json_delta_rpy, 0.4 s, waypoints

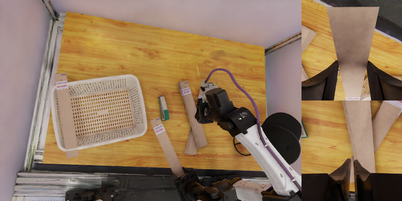R 331 -155 111, 25 4 -97, 9 -100 -2, 4. L 95 -53 121, -4 0 -100, -39 92 2, 43. Camera 302 198 827, 13 -19 -97, -2 -98 19

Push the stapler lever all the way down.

{"right": {"position": {"x": -26.3, "y": 94.8, "z": -19.2}, "rotation": {"roll": -1.2, "pitch": 0.0, "yaw": 4.7}}, "left": {"position": {"x": -53.0, "y": -15.8, "z": -67.0}, "rotation": {"roll": -1.3, "pitch": 2.9, "yaw": -14.1}, "grip": 0.00}}
